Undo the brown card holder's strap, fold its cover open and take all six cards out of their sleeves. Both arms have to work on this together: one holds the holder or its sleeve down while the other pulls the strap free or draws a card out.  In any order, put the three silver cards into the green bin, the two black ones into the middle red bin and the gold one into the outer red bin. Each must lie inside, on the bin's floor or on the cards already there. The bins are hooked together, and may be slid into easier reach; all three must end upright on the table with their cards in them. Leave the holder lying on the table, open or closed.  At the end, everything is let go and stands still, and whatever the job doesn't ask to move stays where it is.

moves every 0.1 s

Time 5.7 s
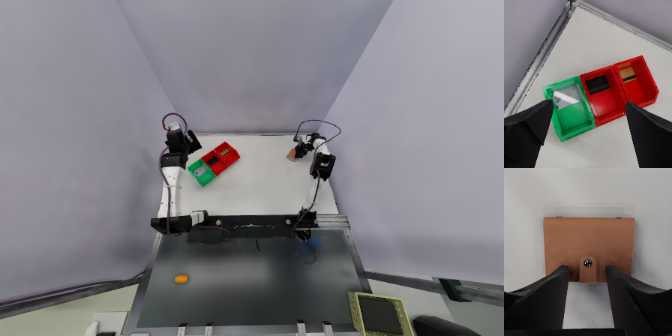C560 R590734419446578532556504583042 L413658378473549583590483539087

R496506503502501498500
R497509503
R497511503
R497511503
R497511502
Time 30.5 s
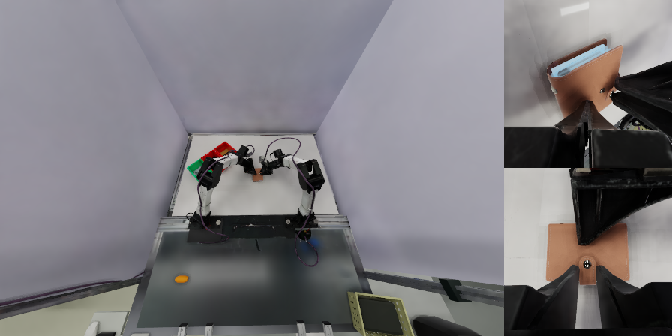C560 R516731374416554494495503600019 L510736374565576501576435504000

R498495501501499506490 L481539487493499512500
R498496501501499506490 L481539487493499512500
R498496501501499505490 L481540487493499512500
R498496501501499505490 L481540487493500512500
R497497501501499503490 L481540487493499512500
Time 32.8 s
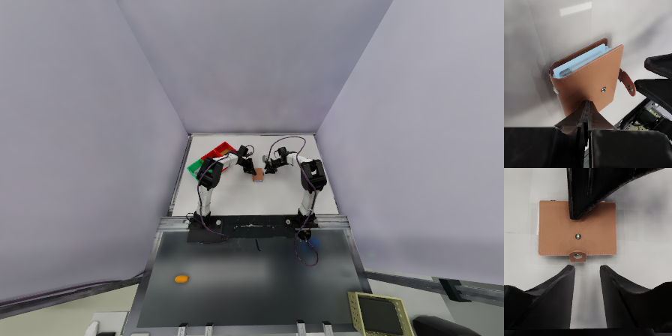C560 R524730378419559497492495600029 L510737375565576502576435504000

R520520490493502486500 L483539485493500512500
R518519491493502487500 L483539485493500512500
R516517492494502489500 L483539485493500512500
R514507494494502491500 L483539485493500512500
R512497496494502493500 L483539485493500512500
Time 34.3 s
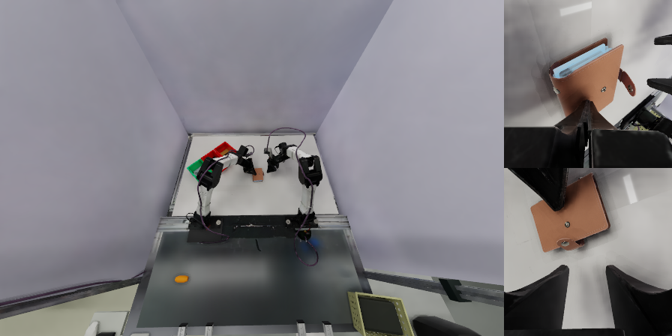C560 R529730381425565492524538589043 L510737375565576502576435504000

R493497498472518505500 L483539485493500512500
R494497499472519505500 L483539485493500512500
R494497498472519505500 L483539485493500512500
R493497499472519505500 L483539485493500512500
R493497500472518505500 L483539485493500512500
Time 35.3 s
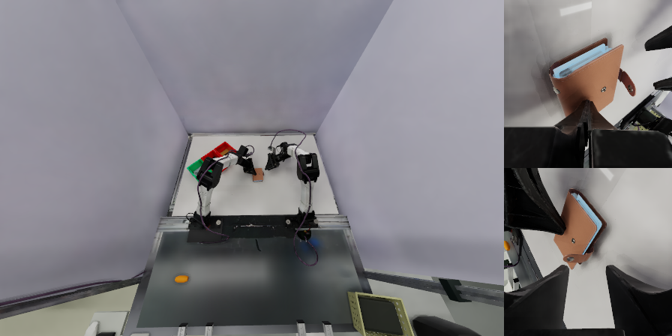C560 R528730383419557491550577539043 L510737375565576502576435504000

R493498504475518505500 L483539485493500512500
R493499504475518505500 L483539485493500512500
R491501505478516505500 L483539485493500512500
R490502504481514505500 L483539485493500512500
R489506501486510505500 L483539485493500512500
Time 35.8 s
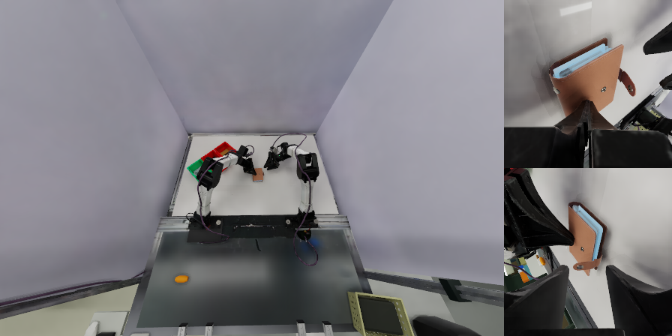C560 R527730385416554493553584511043 L510737375565576502576435504000

R489509499490506504500 L483539485493500512500
R489511497493504504500 L483539485493500512500
R488511496495502504500 L483539485493500512500
R490511495495501504500 L483539485493500512500
R490508494496500504500 L483539485493500512500
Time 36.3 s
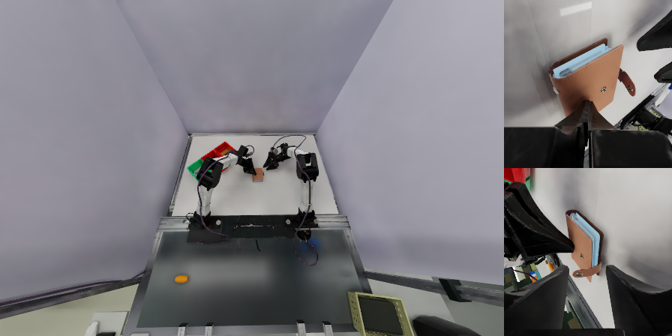C560 R526732386416553495553585504043 L510737375565576502576435504000

R491507493496500503500 L483539485493500512500
R491505493497499503500 L483539485493500512500
R491504492497499503500 L483539485493500512500
R491504492497499503500 L483539485493500512500
R492504493497499503500 L483539485493500512500
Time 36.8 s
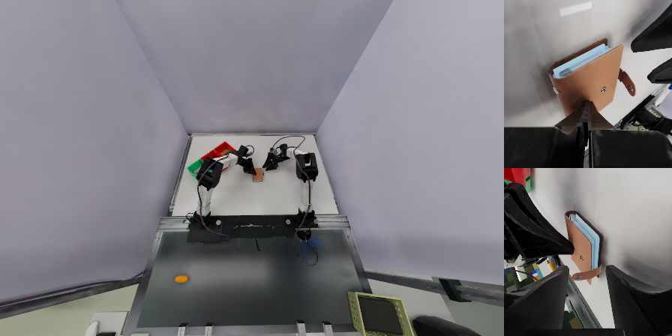C560 R524733385415552494552585503043 L510737375565576502576435504000

R495503495498500502500 L483539485493500512500
R498501499 L483539485493500512500
L483539485493500512500
R501499501 L483539485493500512500
L483539485493500512500
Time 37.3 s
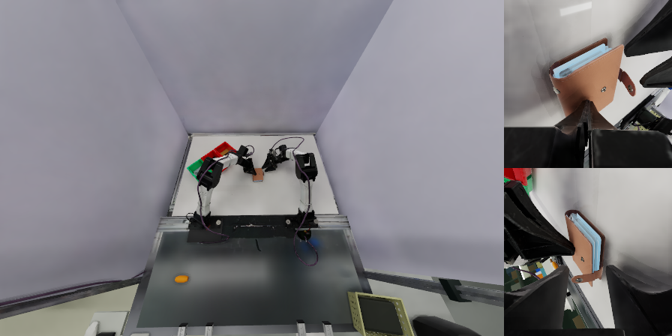C560 R523734385414551494551586501043 L510737375565576502576435504000

L483539485493500512500
L483539485493500512500
L483539485493500512500
L483539485493500512500
R497499499500499500500 L483539485493500512500
R493500499 L483539485493500512500
R490500498500498500500 L485524486494499508500
R488501498 L488509487496498504500
R488501498 L489502488496498502500
R488501499500498500500 L491488489497498499500
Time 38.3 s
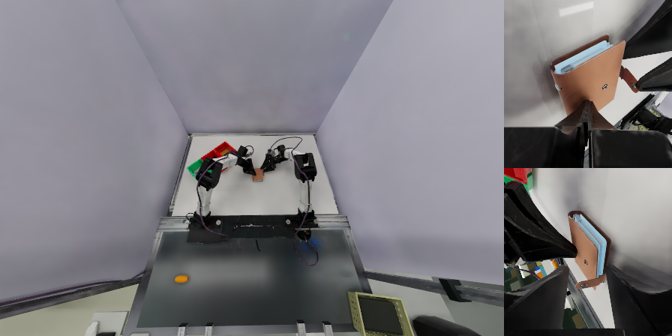C560 R520733384414550492550586502043 L509736374566575502575434505000

R487501499 L494475493499497496500
R486502498500497499500 L492474495500498495514
R485502498 L489475497500498494511
R489503500 L476484495499499494510
R493501503 L464494492498500495500
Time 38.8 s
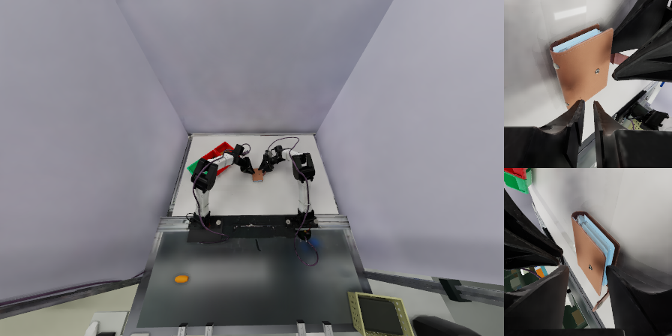C560 R516734382414550489550586503043 L504730373568573505573432507012

R496501505 L455497491498501495500
R497501505 L468495493500502495500
R497501505 L469493491501503494500
R497501505 L469493488501505494500
R497501504 L461494486500505494500
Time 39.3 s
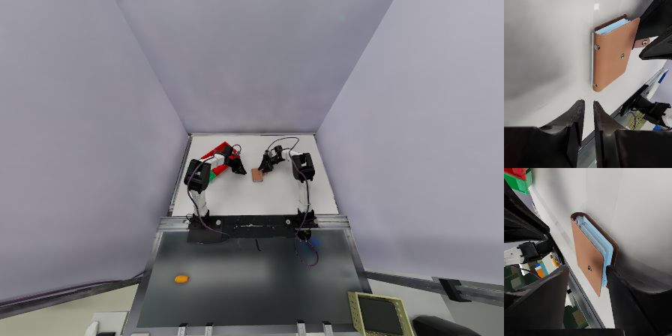C560 R516734382414550489550586502043 L489730373571570506570429508012

R497500504 L469494489500504495500
R498499503 L468495488499504495500
R500500502 L468495485499505494500
L462495483499505493500
R501501501 L469495485499503494500
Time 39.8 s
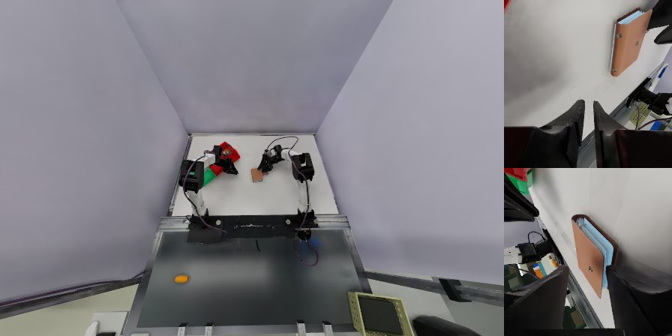C560 R515734383414550489550586504043 L473730373573568507567426508012

R500493501 L483495486499504495500
R500484500 L499494486499505496500
R497476500 L506494486499505496500
R494470498 L507494488498504496500
R489464496 L507494489498503496500
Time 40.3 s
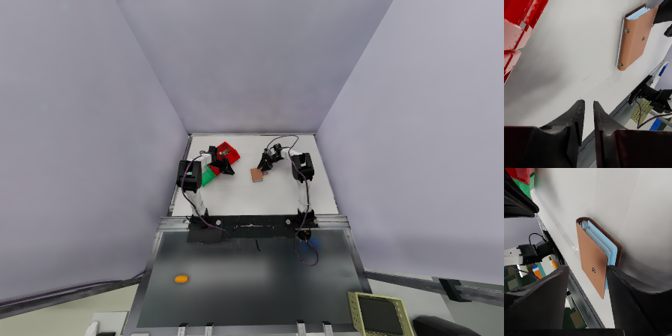C560 R514732384415551490551586504043 L469730372574567507566426507012

R485459494 L506494489498503496500
R479456494 L506495491498502497500
R475456494 L504496493
R470462494 L502498496
R468469495
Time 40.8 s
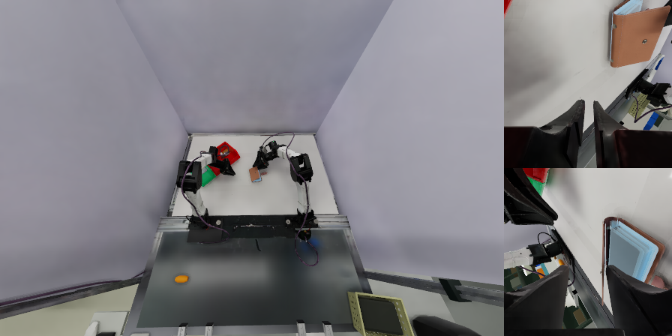C560 R505724382415552487552586503043 L471728370576565504564424507012

R465477496
R463481499503502501500
R463485501504502502500
R465489503504502502500
R468498504504502502500
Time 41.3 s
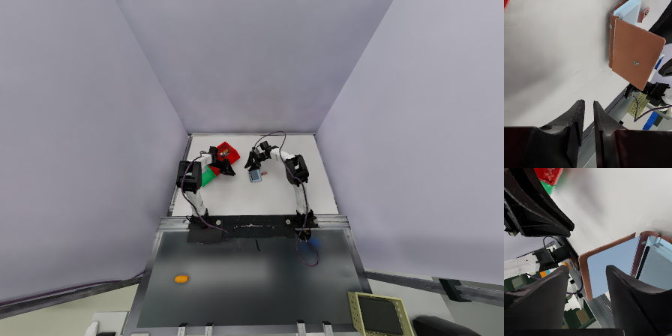C560 R491721379415552487552586503043 L471728370576564504564424507012

R469508505503503502500
R474523505502503501500
R478532504
R485536504
R490537503
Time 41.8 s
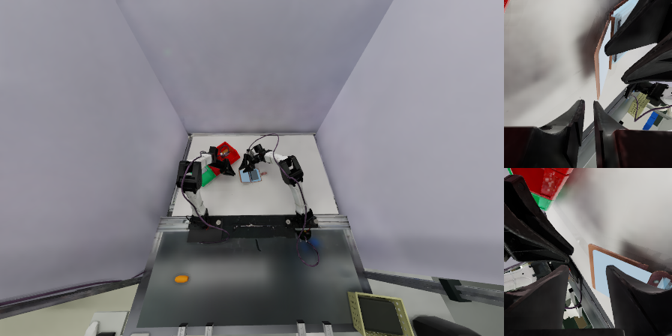C560 R481729379415551488551586504043 L471728370576564504564424507012

R496526502
R500517501
R507498500
R514484500
R523482498500500499495
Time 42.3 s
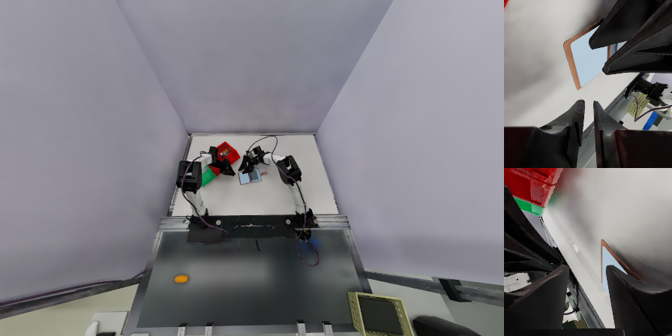C560 R480734379415551489551586503043 L471728370576564504564424507012

R530480497500500498495
R542481495501500498495
R551484494502500498495
R543487493502499499495
R543490491502498499495 L514503502
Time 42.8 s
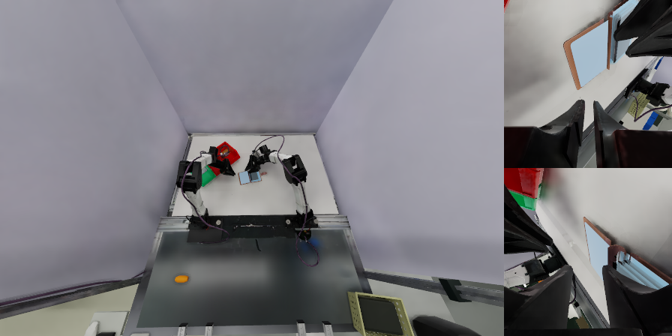C560 R493732380417555491555583501034 L471728370576564504564424507012

R543492488503497499495 L529506503
R537491486502497500495 L529506503
R539490488502498500495 L533507505
R538491489502498500495 L528509508501497501500
R537492488502497500495 L526511510500496502500
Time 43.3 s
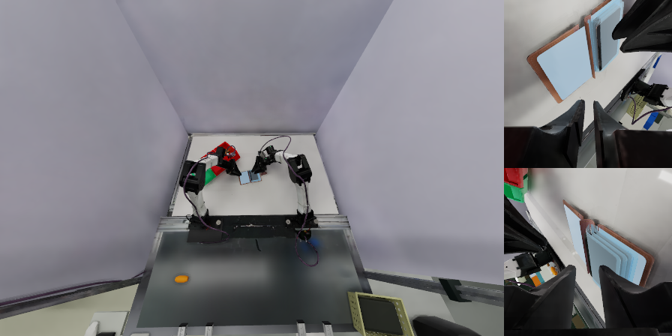C560 R505733378418557491557582503026 L483728369577563503563423505012

R529490489501498500495 L517511509500496502500
R519489490501498501495 L517511508499496502500
R511489489501498502495 L514513508499496502500
R508488490501498502495 L514514507499497503500
R507487491501498502495 L512515506499497503500
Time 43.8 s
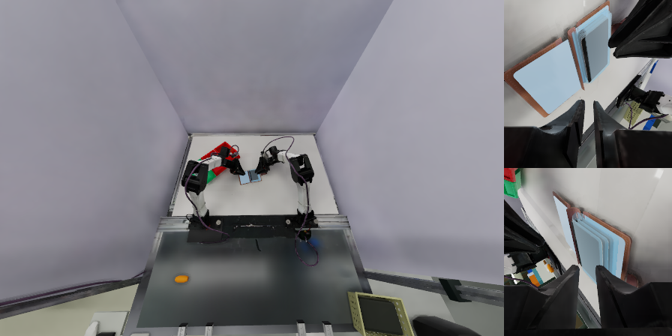C560 R509734377419558490558581503018 L489728370578563505563422506012

R507487493501498502495 L511515505499498503500
R506487494501499502495 L510514506499498502500
R504491496500500502495 L509514506499498502500
R502497497499500501495 L509513506499498502500
R500501499499500501495 L508512506500498502500
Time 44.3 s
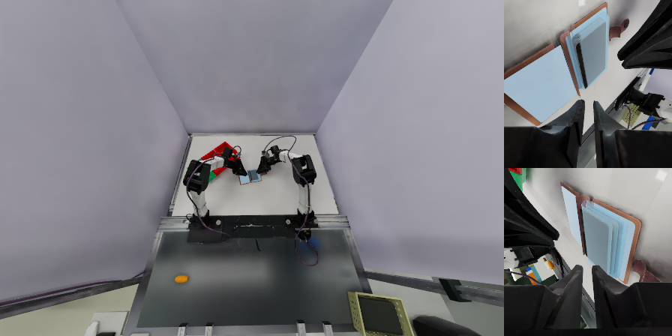C560 R511730376418557490557582505009 L493729370577563504563422507012

R499503500499500500495 L505511507500498502500
R499503500499500500495 L503511507500498502500
R500503500 L501511506500498503500
R500503500 L500511506500498503500
R500503500 L501511506
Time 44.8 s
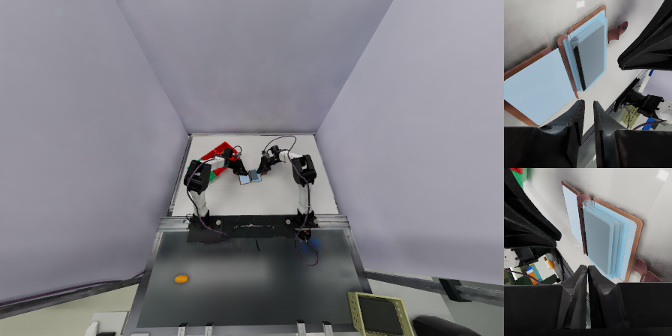C560 R511730376418557490556582505000 L494730370577563505563423507012

R500503500 L501510505
R500503500 L501509505
R500503500 L501505504
R500503501 L500501504
R500503500 L501498504
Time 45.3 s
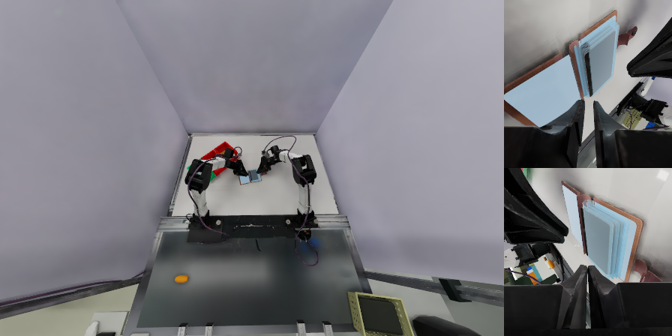C560 R511730376418557490556582505000 L494733371575565505565424509012

R500503500 L501497503
R500503500 L501497502
R500503501 L501498501
R500502501
hold
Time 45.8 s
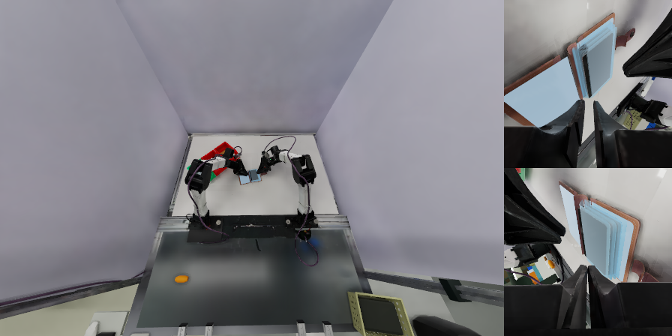C560 R511731376418557489557582504000 L494732372576565506565424508012

hold
R499498501
R499498501
R500498501
R500498501
R499498501
R500498501
R500498501
R500498501
hold
R494498504501493500500
R489498506501487500500
R489504506501487500500
R494514495498489500500
